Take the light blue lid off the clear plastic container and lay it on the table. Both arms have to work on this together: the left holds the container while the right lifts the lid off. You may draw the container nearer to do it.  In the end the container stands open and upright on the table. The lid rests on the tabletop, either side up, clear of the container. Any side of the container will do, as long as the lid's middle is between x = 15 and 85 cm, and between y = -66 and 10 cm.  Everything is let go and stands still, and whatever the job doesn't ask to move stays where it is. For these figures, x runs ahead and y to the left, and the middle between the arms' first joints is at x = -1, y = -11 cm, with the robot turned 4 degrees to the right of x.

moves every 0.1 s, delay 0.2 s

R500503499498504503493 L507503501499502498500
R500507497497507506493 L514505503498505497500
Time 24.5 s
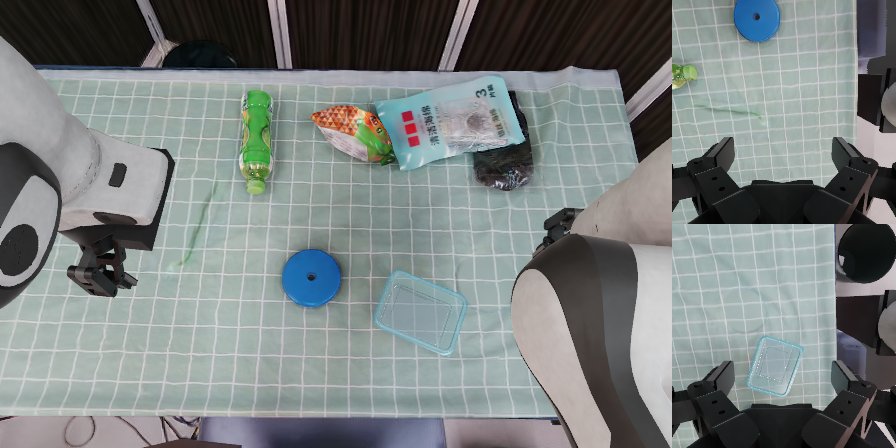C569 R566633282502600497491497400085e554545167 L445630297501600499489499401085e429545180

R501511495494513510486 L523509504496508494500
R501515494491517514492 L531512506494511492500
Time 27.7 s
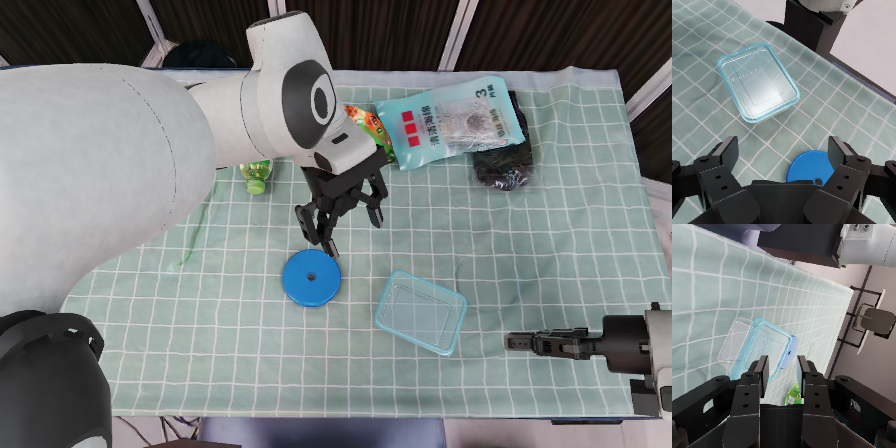C569 R568669273414550511448417481026e572540216 L514666311531579447419492441078e452550254

R499518498494514514500 L527524505492509492500
R499515499494513512500 L522520504493509492500
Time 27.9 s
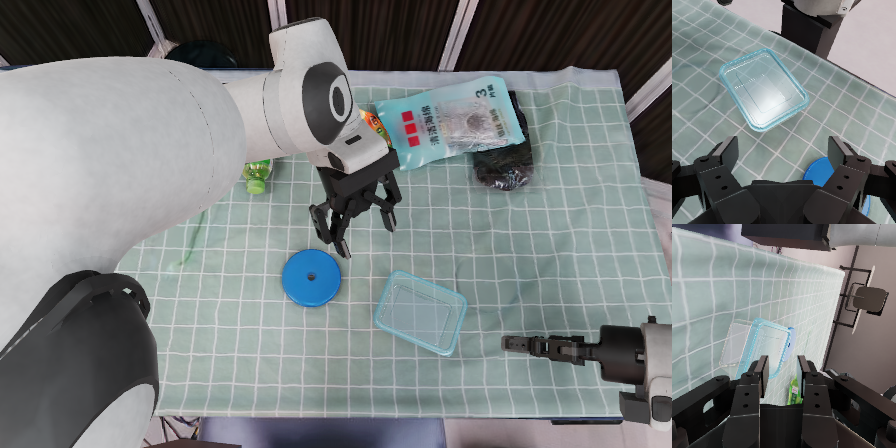C569 R568672272411542520456411492026e575542223 L521672311530575441415494448078e456555261

R500511502495512512500 L518515502493508493500
R500509503496512511500 L516512501493507493500
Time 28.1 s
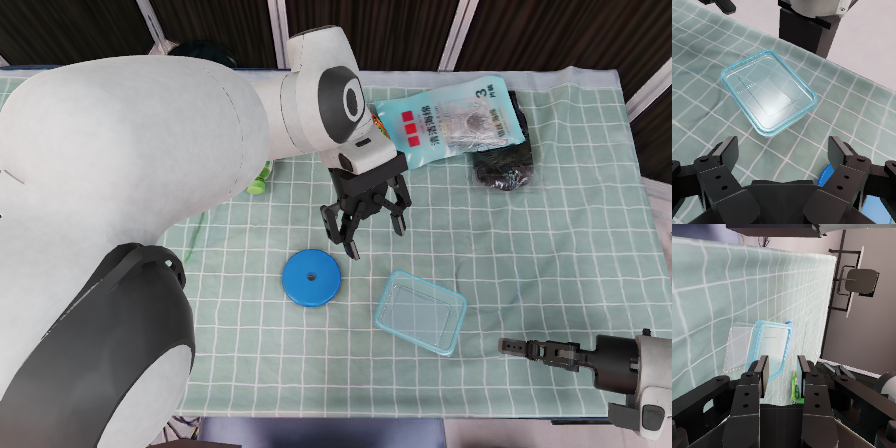C569 R567675272411538524460408498026e577544228 L524675312529573438412495452078e458559265

R501508502496511510500 L513511500494506494500
R501508501497509508500 L511511500495505494500
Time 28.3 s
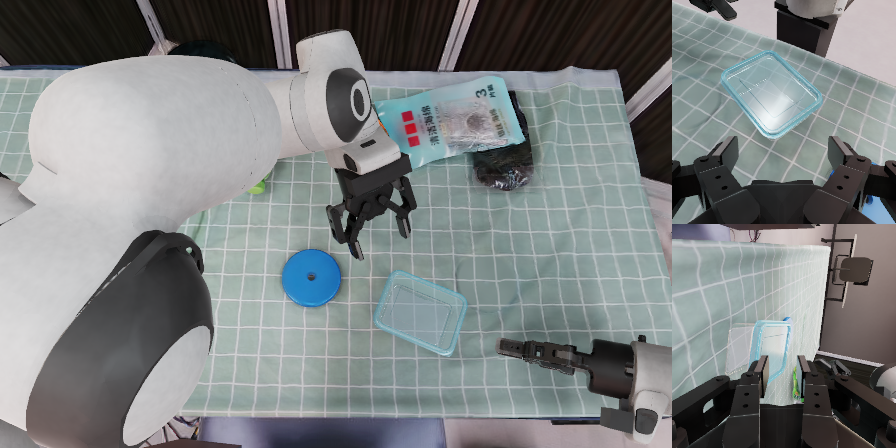C569 R567676272410534528465406502026e579545230 L525677312529571435410496456078e459562268

R500507501497508507500 L509510499495504495500
R500506501498507507500 L508510498495504495500
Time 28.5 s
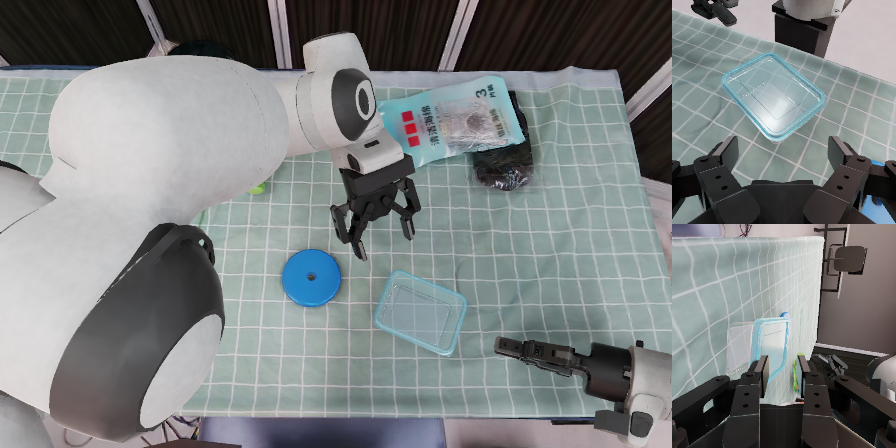C569 R567677272410533530467406504026e580546232 L526678312528570434409497458078e460563269

R499506501498507507500 L508510497495504496500
R499506501498507507500 L508510497495504496500
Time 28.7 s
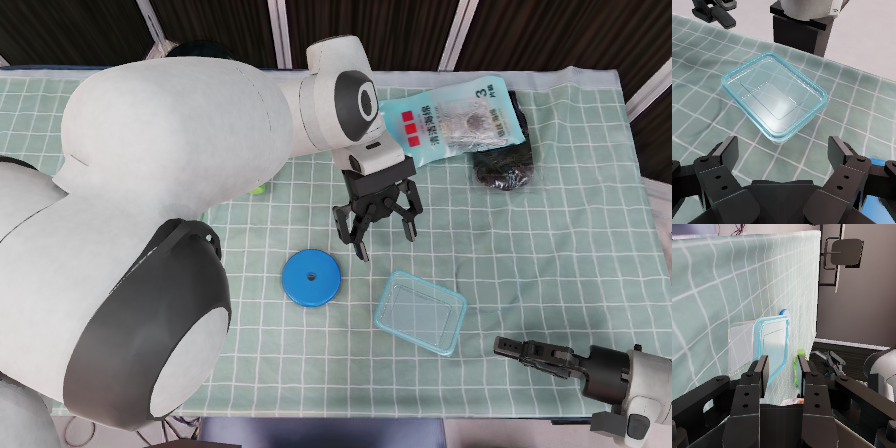C569 R567677273411531533470405507026e581547233 L527680311528568433408498460078e461565270

R499505501498506506500 L507508498496503496500
R499504500499504505500 L505506499496502497500
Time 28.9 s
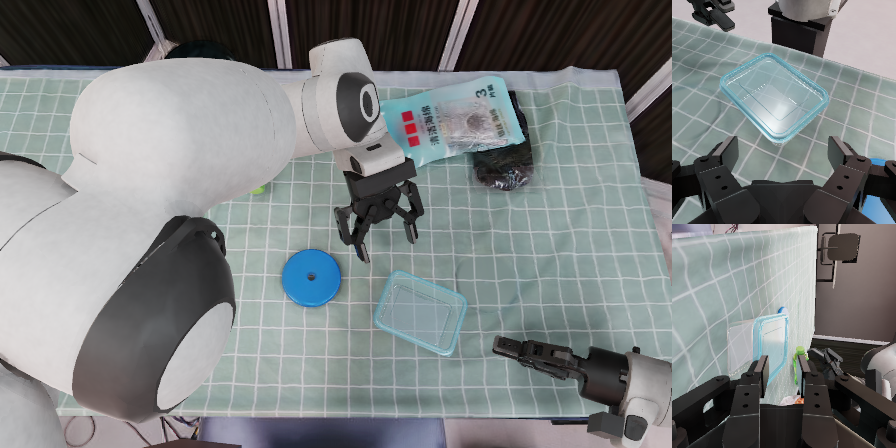C569 R567678273411529535472404508026e582548235 L528681311528567431408499461078e461566271

R500503500499503504500 L504504500497501498500
R500502501500503503500 L503502500497501498500
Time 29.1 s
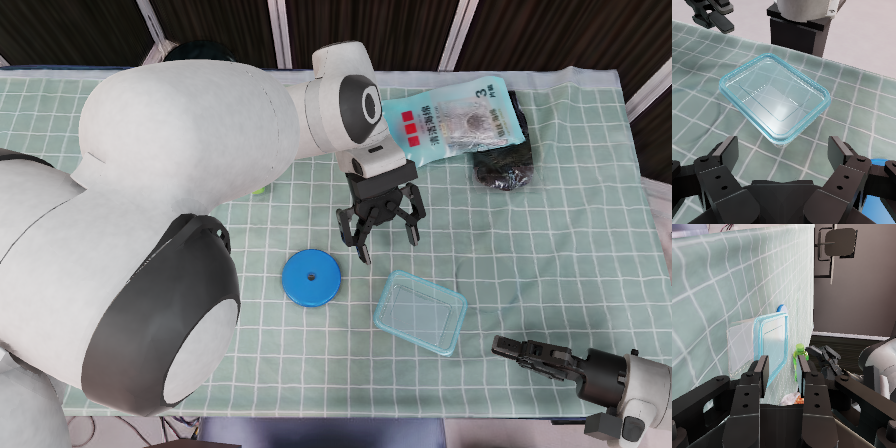C569 R567678273411528536473404509026e582549235 L529681310528567431407499462078e461567272

R500502501500503503500 L503502500497500498500
R500502500500502502500 L503502499497501498500
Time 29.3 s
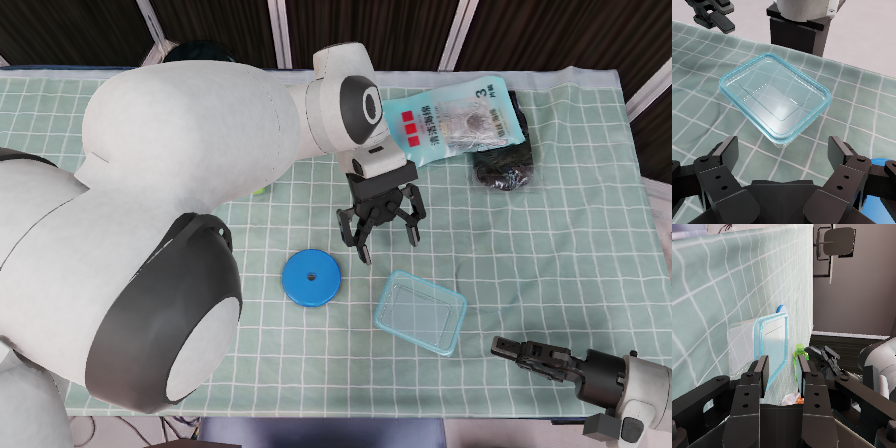C569 R567678273411528536474404510026e583549236 L529682311528567431407499462078e461567272

R500503499 L502502500497500498500
R500502500 L502503500
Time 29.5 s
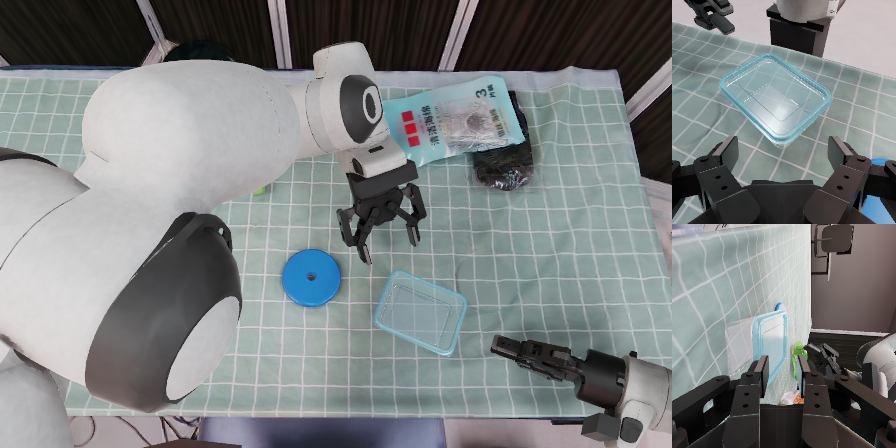C569 R567678273411527538475404510026e583549236 L529682310528566430407499463078e461568273

L502502501
hold
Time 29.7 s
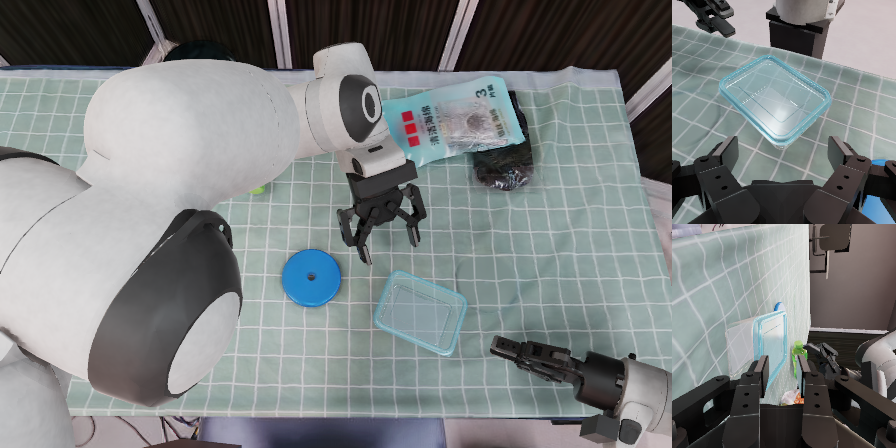C569 R566679273411526538476403511026e583550237 L529682310528565429407500463078e461569273

hold
L501498499
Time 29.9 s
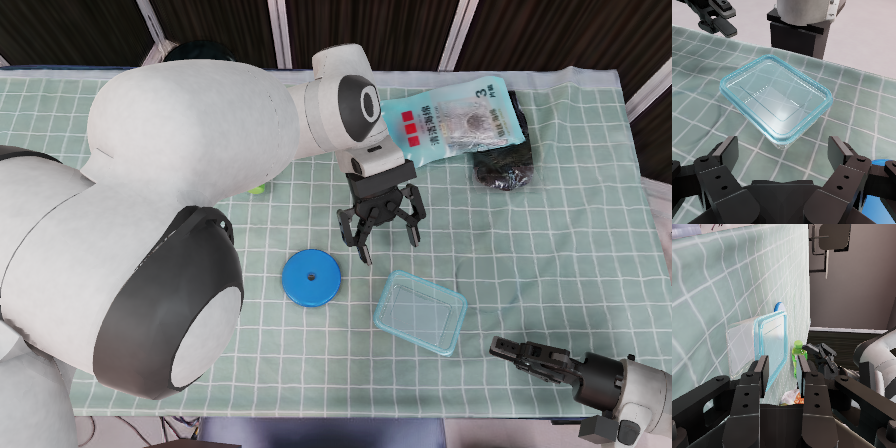C569 R566679273411526538476403510026e584550237 L529683311529564429407500462078e461570274

L500498499
L499498499
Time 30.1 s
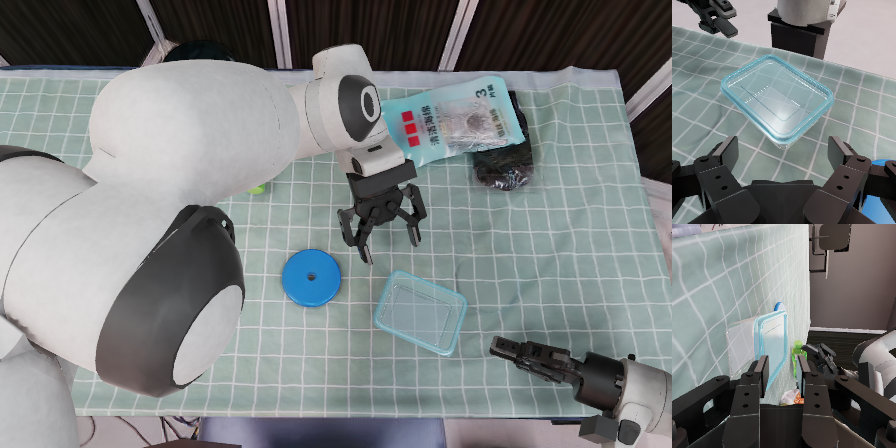C569 R567679273411526538476403510026e584550237 L530683311529564429407500463078e461570274

L499499499
L499499499
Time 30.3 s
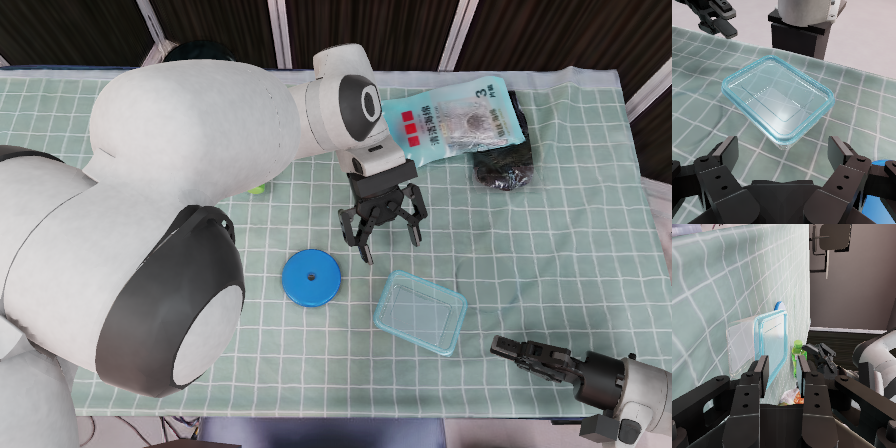C569 R567679273411526538476403510026e584550237 L530683311529564429407500463078e461570274

L499499499
L499499499
R498507500 L499507498
R497514501 L500515498
R495524502 L500526496
R493531502 L501536496
R495528501 L501533497
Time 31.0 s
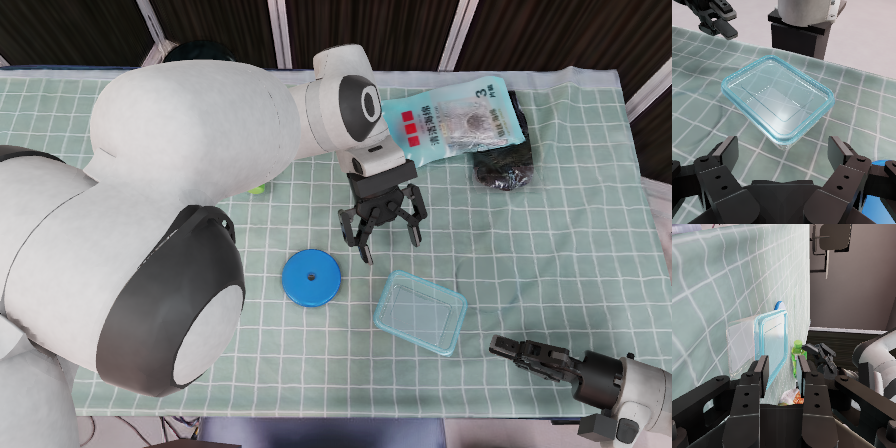C569 R566680273411526538476403509026e584551238 L530683310529564428407500463078e462570274

R492525502 L504531494
R491520503498501500500 L506527492502501500500
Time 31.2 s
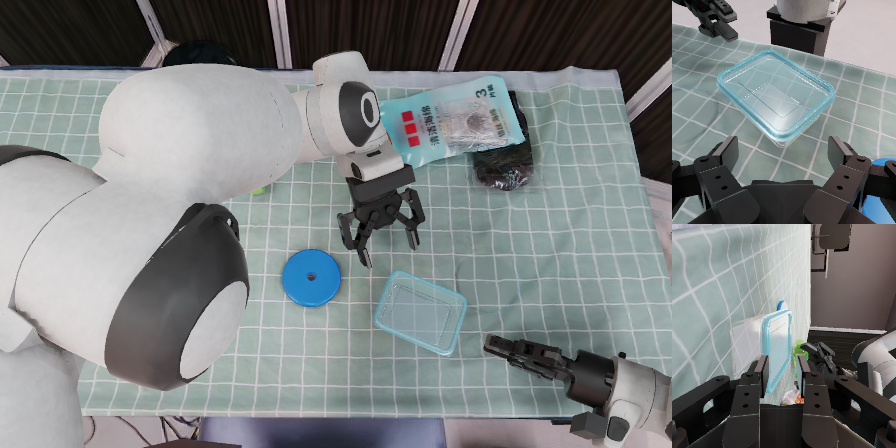C569 R564684274411525538477403509026e585554243 L529688310529563428407499463078e462572276

R489516505 L508523491
R492512504 L506518492
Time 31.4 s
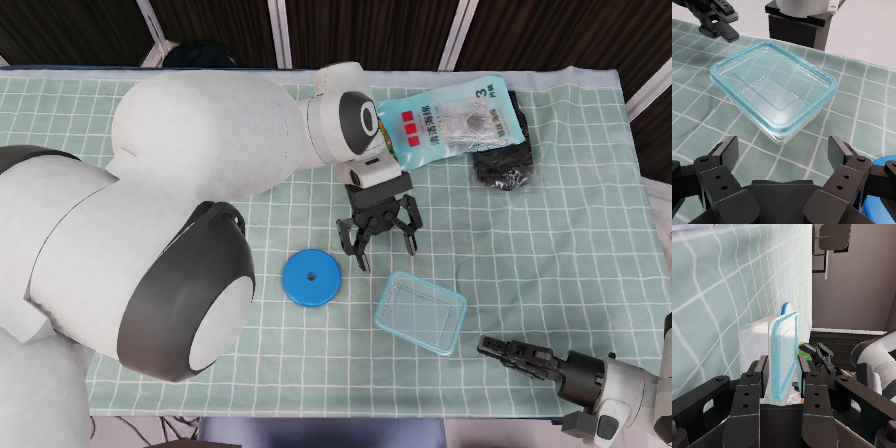C569 R563686274411525538477403509026e586556245 L529691309529563428407499463078e463574277

R492509503 L506514491
R493507503 L504511490
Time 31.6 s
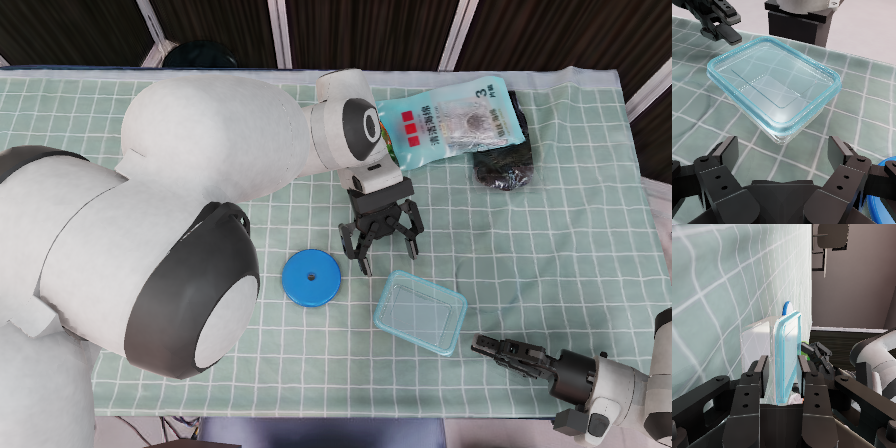C569 R561688275411524539478403510026e586557247 L531693307528563427407499463078e464575277

R493507503 L504509490
R492506502499499497500 L504509489
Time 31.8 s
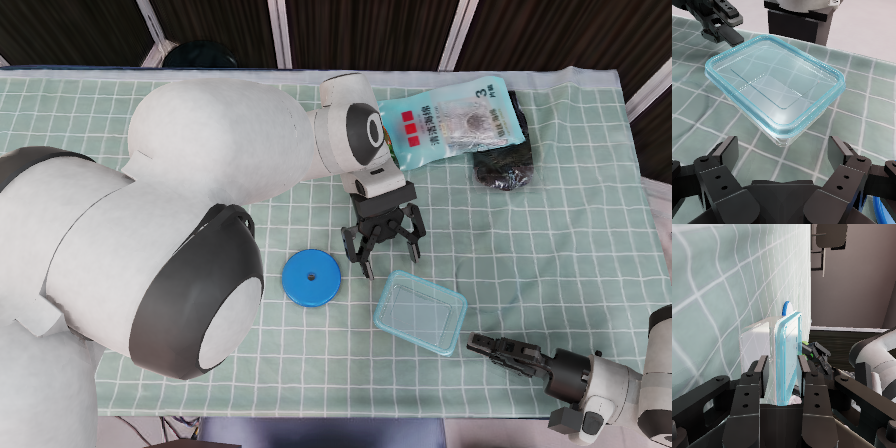C569 R560689276411523539479403510026e586558248 L531694306528563427407499464078e464575277

R491507501499499497500 L503508488
R492506500499499497500 L502507491
